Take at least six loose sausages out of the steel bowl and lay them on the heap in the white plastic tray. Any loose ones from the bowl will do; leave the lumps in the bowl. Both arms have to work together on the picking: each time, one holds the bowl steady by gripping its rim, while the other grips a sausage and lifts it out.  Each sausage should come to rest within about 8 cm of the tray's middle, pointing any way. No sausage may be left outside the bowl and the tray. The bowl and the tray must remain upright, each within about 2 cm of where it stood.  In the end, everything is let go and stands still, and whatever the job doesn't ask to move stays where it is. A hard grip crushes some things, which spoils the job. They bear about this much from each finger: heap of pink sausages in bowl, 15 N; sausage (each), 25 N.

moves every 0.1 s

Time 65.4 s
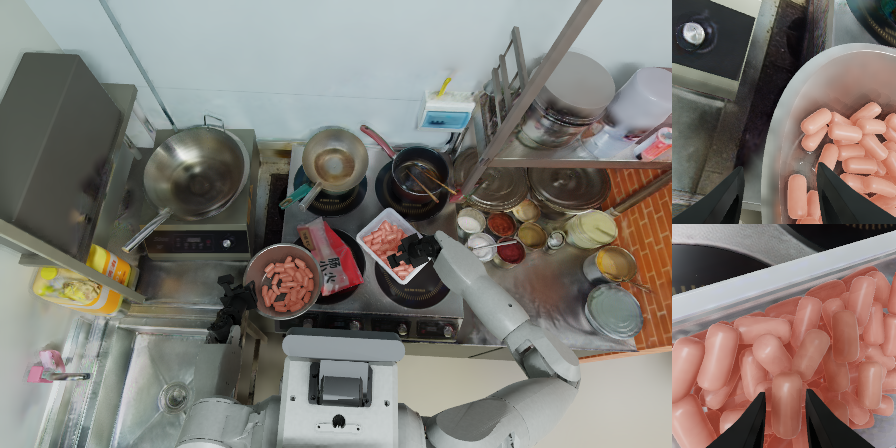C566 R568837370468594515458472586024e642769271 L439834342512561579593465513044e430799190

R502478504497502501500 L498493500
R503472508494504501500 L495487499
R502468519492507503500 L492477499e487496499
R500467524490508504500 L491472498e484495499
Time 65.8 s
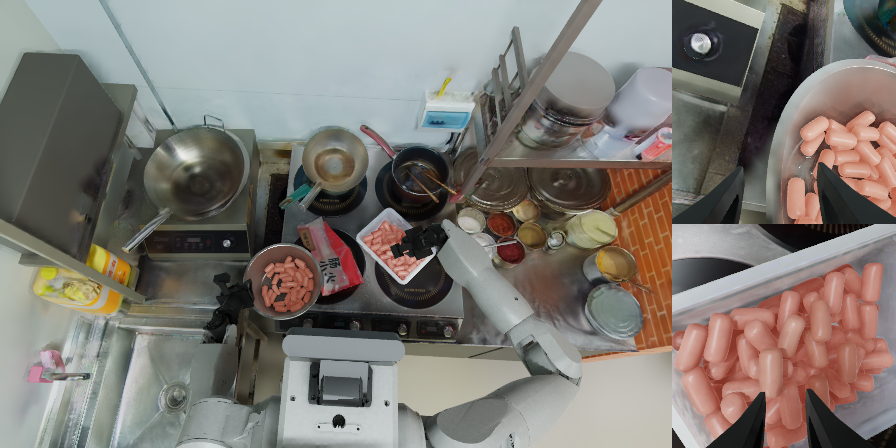C566 R569827373466594507464480591024e642767275 L437828342512560579593465514044e429799190

R498475523491508504500 L491474497
R496480519492506503500 L492479498
R497489510495503502500 L498491498
R498497504 L502498499e492497500
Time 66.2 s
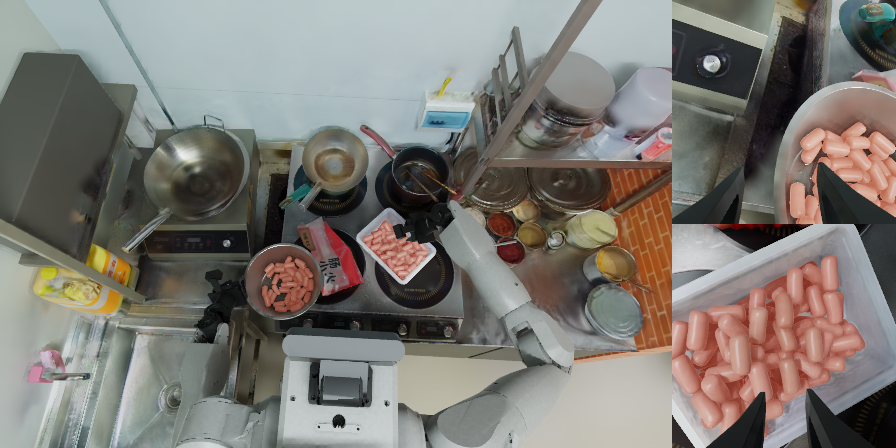C566 R570820380463593502471487595024e638767282 L433821342511560579593466513044e425798190

R498501499 Le492497499
R499502498
R499502498
hold
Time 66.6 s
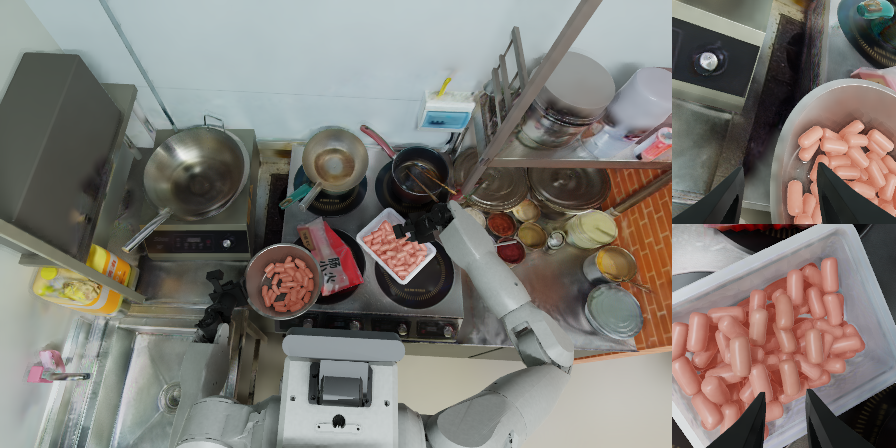C566 R569820380463593502471487595024e638767282 L434821342512560579593466513044e423797190

hold
hold
hold
hold
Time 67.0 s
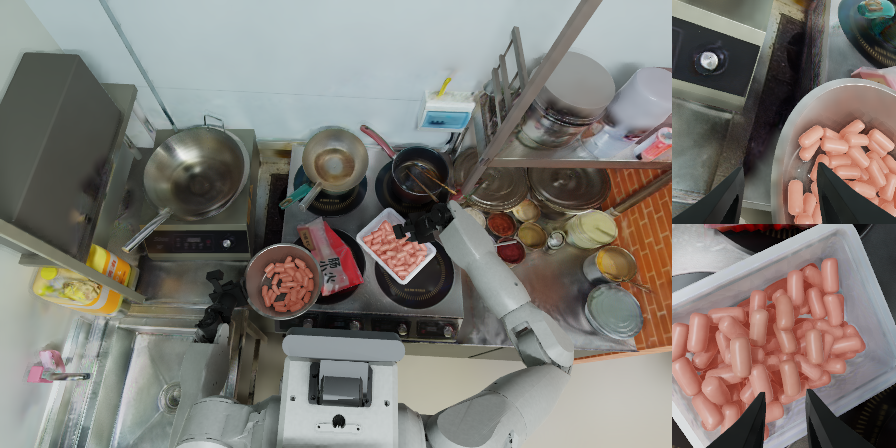C566 R569820380463593502471487595024e638767282 L434822341511560579593466513044e423797190

hold
hold
hold
hold
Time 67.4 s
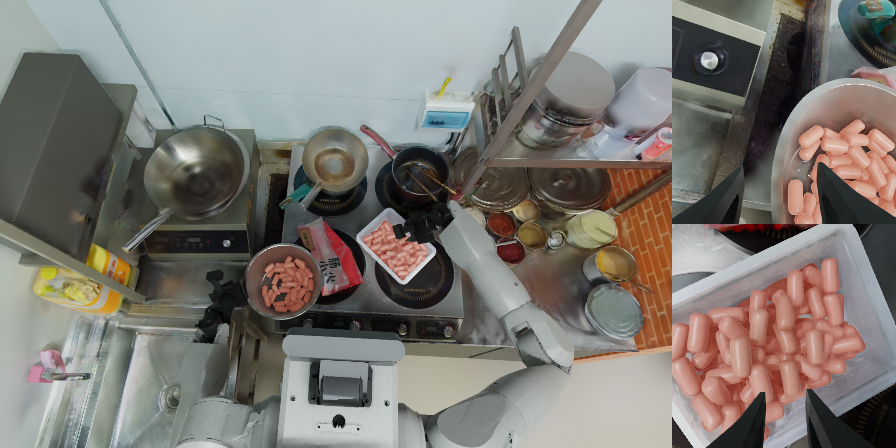C566 R569820380463593502471487595024e638767282 L434822341511561579593466513044e423797190

hold
hold
hold
hold
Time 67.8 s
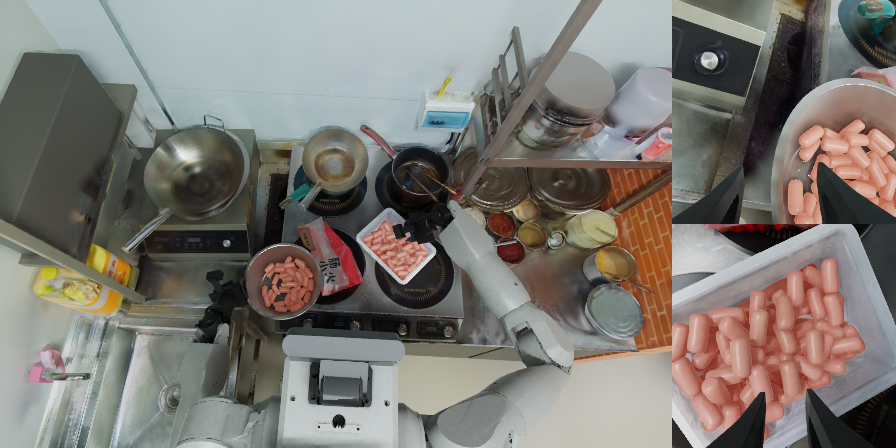C566 R569820380463593502471487595024e638767282 L434822341511561579593466513044e423797190

done
